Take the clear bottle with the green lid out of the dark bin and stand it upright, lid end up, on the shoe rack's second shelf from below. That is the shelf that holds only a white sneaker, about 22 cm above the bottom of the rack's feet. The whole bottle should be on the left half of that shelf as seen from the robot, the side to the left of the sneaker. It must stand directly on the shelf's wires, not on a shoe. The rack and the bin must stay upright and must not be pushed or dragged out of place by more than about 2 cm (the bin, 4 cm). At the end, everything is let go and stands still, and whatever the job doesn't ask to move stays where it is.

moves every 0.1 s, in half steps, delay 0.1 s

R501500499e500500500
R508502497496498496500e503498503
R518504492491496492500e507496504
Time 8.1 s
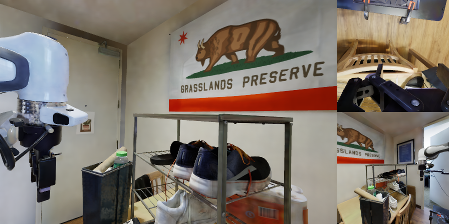C498 R425546347489599513429483568088e335481270

R532506486485494486500e510492507
R549506483481490479500e517488511
R563504482475486474500e522482515
R577500482471482470500e528480520
R587494483466478466500e532476524
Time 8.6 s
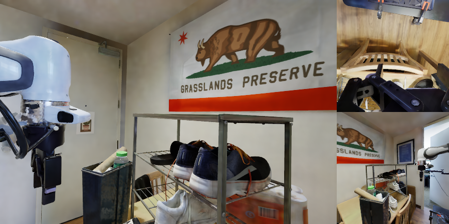C498 R432548344499600501424499565088e336480271

R599486488465472462500e536472528
R607476493462468459500e541470532
R615466503459464456500e542470537
R618456514456460454500e547468541
R620446530454456452500e548468545
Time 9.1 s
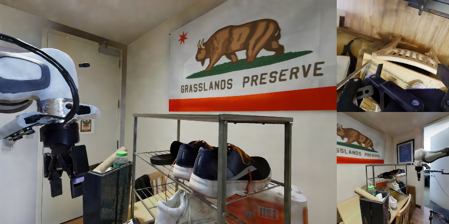C498 R449546341528594480418534547088e341476274

R621436546452452452500e550468549
R619430566450448451500e552468553
R612424588449442450500e553470555
R603422609449438450500e553472557
R590420633447434451500e552474559
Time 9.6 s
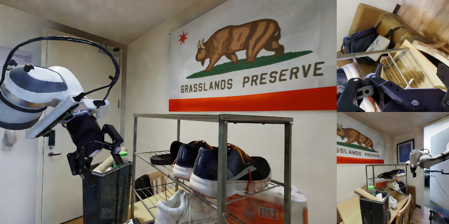C498 R469534352564570470427568504088e349472281

R575422651449432452500e550476560
R557428671449430452500e550478563
R538436685447428454500e549482565
R516448698447426457500e546484565
R496458707447424457500e545486566
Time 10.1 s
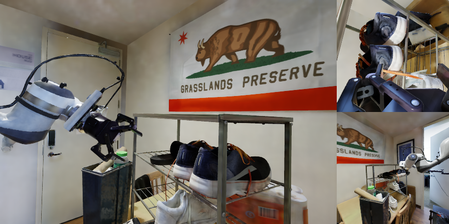C498 R477523382592538489462579452088e356468291

R477472710448424459500e542490566
R458486710449424461500e542492566
R441500705449426461500e539494566
R424512697450428462500e538496565
R412524686451428465500e535498565
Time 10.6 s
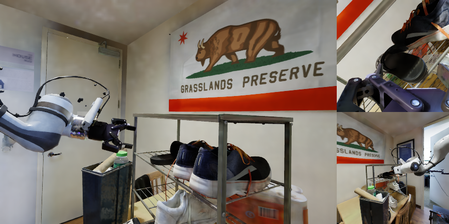C498 R469521415596517524508564424088e362467300

R405536673452430466500e532500562
R400542658455434469500e529502560
R396550641456438470500e528504558
R396554627461442472500e525504556
R399554611462444473500e522506553
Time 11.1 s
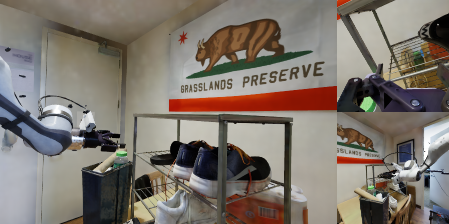C498 R446531446577511562557531424088e367467310

R406554595467448474500e520506549
R414552581469454477500e519506545
R423548568472460480500e516506539
R433542558475466483500e514506535
R445532547481470485500e511506529
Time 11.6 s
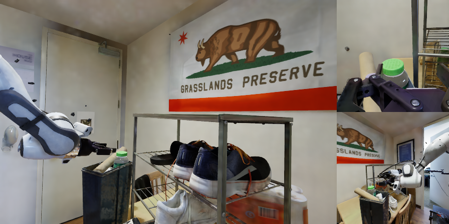C498 R429542459559515579579508440088e369468317

R459522538485476489500e509504525
R473514529490484493500e508504518
R485504522493490496500e505502513
R492498517496494496500
R496494516497494497500
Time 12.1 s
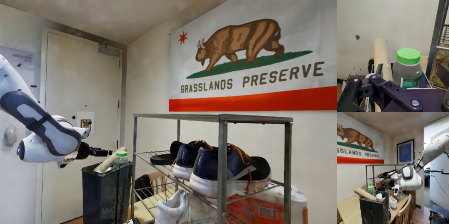C498 R424546462553518583584501446088e370468319

R499494513
R500494511
R500496511
R502496510
R505498507
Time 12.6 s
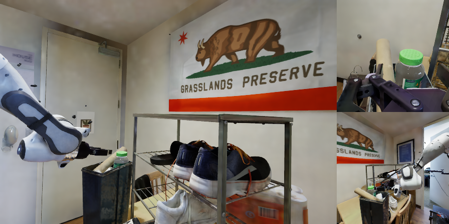C498 R423545463551518584585500448088e370468320

R504500504
hold
hold
hold
hold
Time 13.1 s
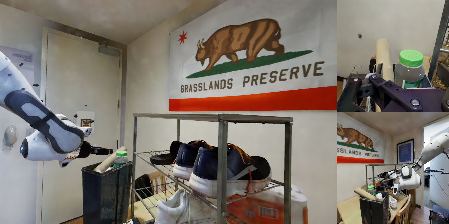C498 R424545464551518584586499448088e371469321

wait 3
R522512515501502501486
R542524531501504501486
R544526535501504501489
R551530548
R550530552
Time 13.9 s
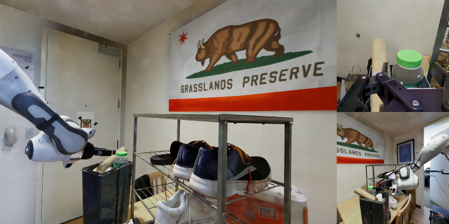C498 R429548467552519583585499447074e374470325

R549526553503504500500
R535518541
R530514539
R525508534
R525506532
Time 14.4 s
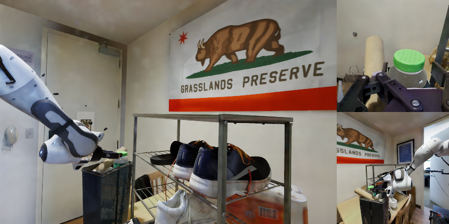C498 R435552474552520583584500446074e378473333

R525504529
R522506526
R519504523
R518504522
R516504521
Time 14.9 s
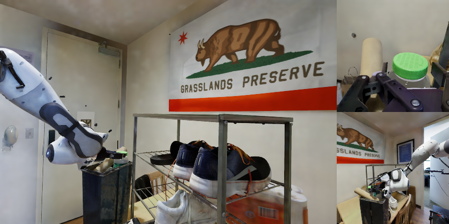C498 R438553478553519583584501446074e381475336

R513504518
R510504512
R507502510
R506500505
R504498504
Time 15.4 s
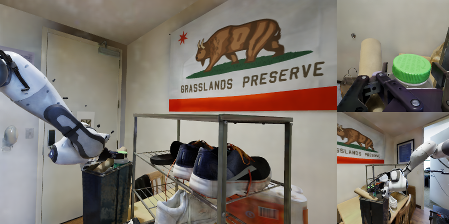C498 R439554480553519583584501446074e382476338

R506498503
R504498501
hold
hold
R497500503
R496500504
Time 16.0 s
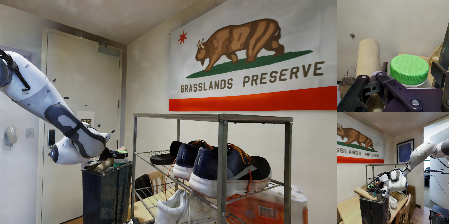C498 R440554480553519583584501446074e382476339

hold
hold
hold
hold
hold
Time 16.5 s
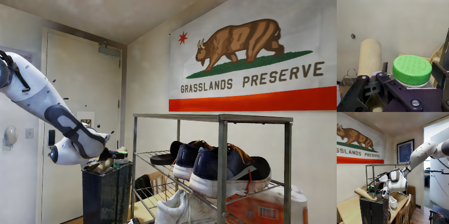C498 R439554480553518583584500446074e382476339

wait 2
R501500499500500500460
R501500499500500500460
R501500499500500500460
R500500500500500500460
R500500500500500500460
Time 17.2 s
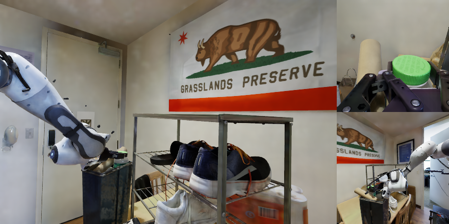C498 R439554480553518583584500446059e382476339

R500500500500500500460
R500500500500500500460
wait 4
R500474500
R501450499
R500404497499500499490
R500364494497500497490
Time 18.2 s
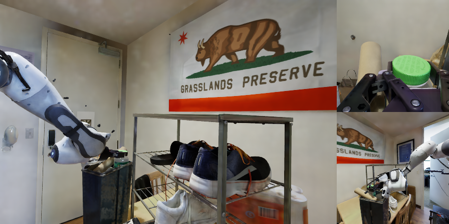C498 R440550481553517583584499446059e381476337

R498334490
R497320489499502499490
R495372487
R494430489
R493480490
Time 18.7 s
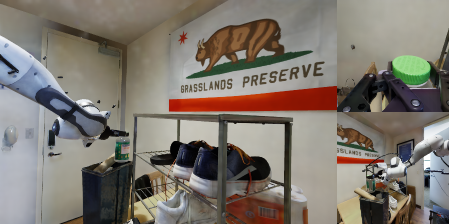C498 R440523481554515583584496446059e378472331

R495504493496500504490
R495506493496500504490
R495506493497500506490
R497502494
R498500496
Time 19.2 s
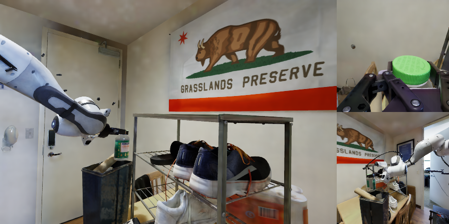C498 R440524480554517583584496446059e378472330

R498496496
R499496499
R499494499
R499494499
R499494499
R499496499
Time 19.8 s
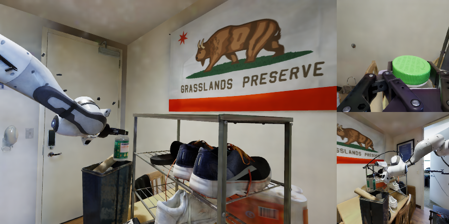C498 R440524480554518582584497446059e378472330

hold
hold
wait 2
R492502471500504500490
R484502441500508500490
R476502415500510500490
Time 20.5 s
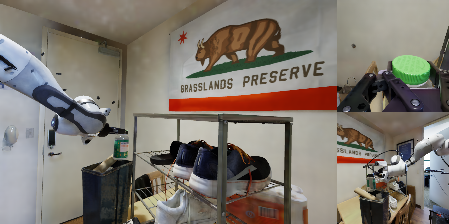C498 R439524479554518582584497445059e376471327

R486498394500518497490
R501494384501526496490
R514496379501532496490
R527500380501536496490
R538502383501538496490
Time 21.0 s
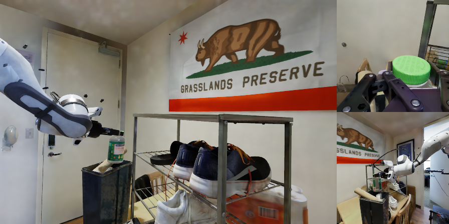C498 R438523463564519574576498435059e371468317

R545502387500536494490
R550512393500536494490
R553522396500534494490
R543526412498530496490
R536546429500524497490
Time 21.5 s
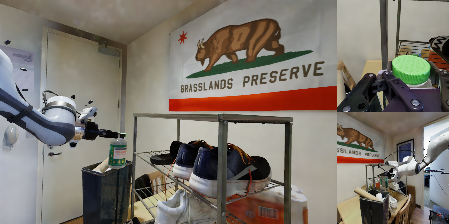C498 R447525446578519560561498421059e366467309

R532562442500518497490
R527566454501516496490
R528576464503512497490
R530582473504510496490
R526574483504508496490
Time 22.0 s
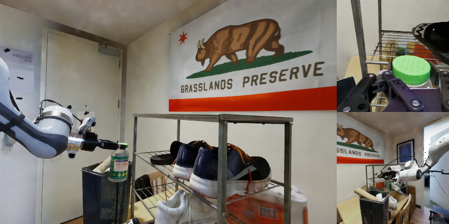C498 R452538437583521552554496416059e367467309

R531578488505506494490
R535580492505506494490
R532570495507504495490
R547566503507502495490
R561560510507502495490
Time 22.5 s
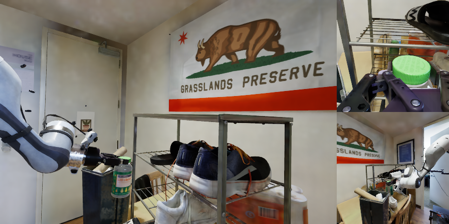C498 R457552434585521548550495413059e371468316

R556544514507500495490
R568526533507500495490
R577510550507498495490
R571500553507498495490
R577502558506496497490
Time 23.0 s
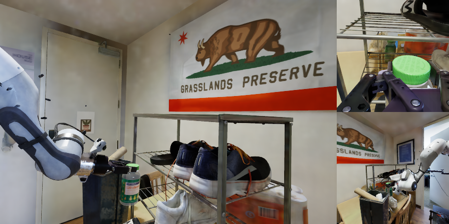C498 R468557435587519546548495412059e377470323

R579508562504496498490
R567510557506494500490
R566514556504494501490
R559518552504494501490
R553516549504496501490
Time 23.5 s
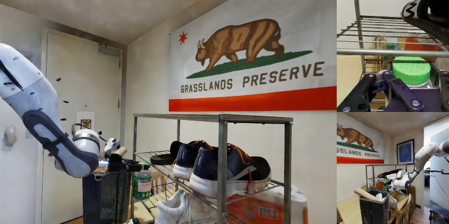C498 R479557442587519546548495412059e383473330

R541514541504496498490
R535514538504494498490
R530512536504494498490
R530510533503494500490
R527510530504494501490
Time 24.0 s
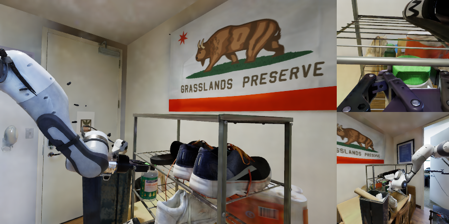C498 R485559445587519546548495412059e387476335

R525510529504494501490
R522508526504494498490
R516514523504496498490
R514518521504496498490
R509516519506496500490
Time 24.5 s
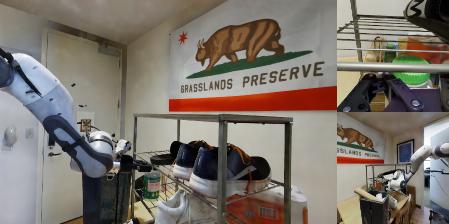C498 R487560447587519546548495412059e389477336

R508512518506496500490
R509506517506496500490
R508506515504496498490
R508506515504496498490
R508506515504496498490
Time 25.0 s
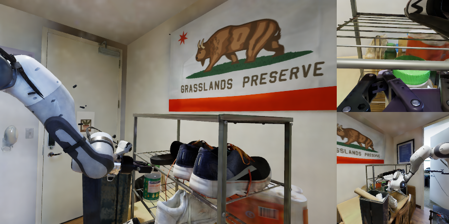C498 R488561447586519546548495412059e389478337

R506506514504496498490
R505506510
R502506504
R499506501
R497504500
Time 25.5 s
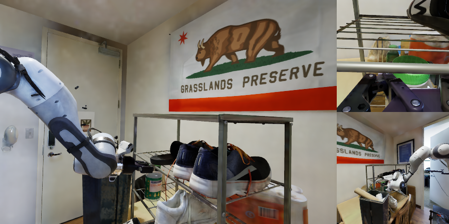C498 R489561449586518548550496413059e390478338

R496504499
R496504499
R496504499
R496504499
R497504497
R497504497
R497504497
R497504497500500500529
R497504497500500500529
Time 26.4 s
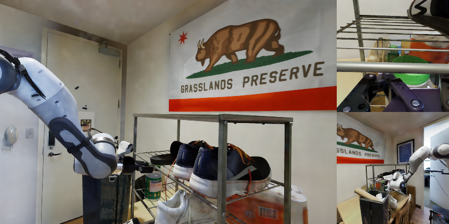C498 R489561449586517548550496413059e391479338

R497504497500500500529
R500498497500500500521
R503486497501500499512
R504480498
R504480498
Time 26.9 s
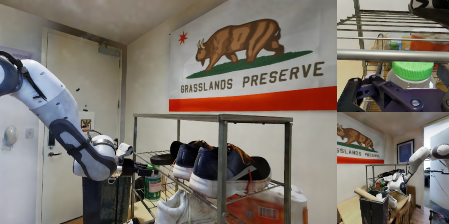C498 R488564449586519548550496413088e391479339

R501482499
R501486499
R500492500
hold
hold
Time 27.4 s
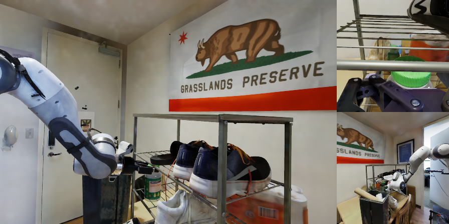C498 R489561449586517549550497413088e390478337

hold
R474498484
R448492471
R423486456
R407478447
R406476443
R426480448
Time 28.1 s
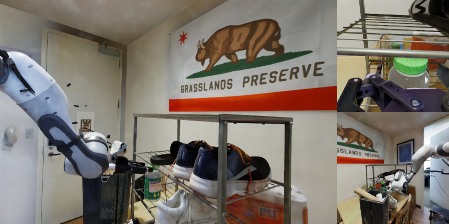C498 R480560446585518550552496414088e386475333

R423460442501506501500
R417440437501508501500
R434446447500506500500
R453460459499506499500
R476484470496506499500
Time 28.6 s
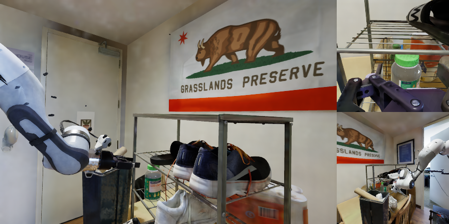C498 R467552439585517551552498414088e377470323

R489500479494506500500
R495506487494506500500
R497506492494504500500
R497502494
hold
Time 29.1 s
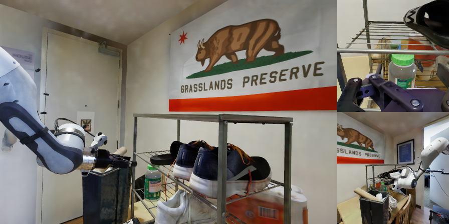C498 R465551436585518549550497414088e375469320

hold
hold
hold
hold
hold
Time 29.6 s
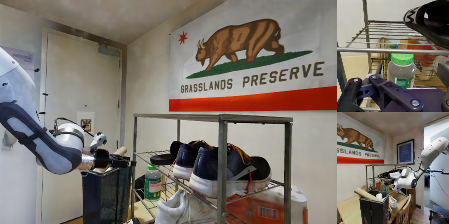C498 R465551436586518549550496413088e374469320

hold
hold
hold
hold
hold
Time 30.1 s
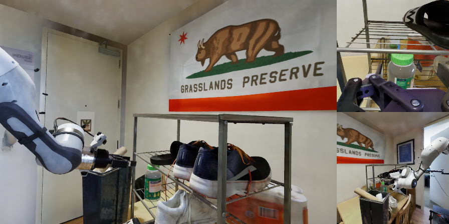C498 R465551436586518548550496413088e374469319

hold
hold
hold
hold
hold
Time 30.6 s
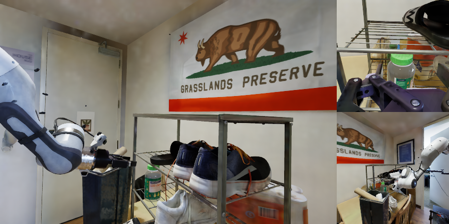C498 R465551436586518548550496413088e374469319

done
